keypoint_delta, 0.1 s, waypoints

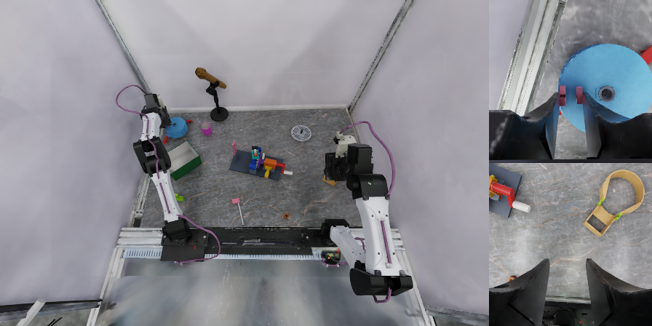R 301 731 381, -4 70 71, 100 -1 7, 44. L -474 885 762, -21 77 60, 95 1 32, 25. Camera 971, -4 87 50, 100 5 0

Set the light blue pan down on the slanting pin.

R499500497516498500475498500 L501495499476500492524500508
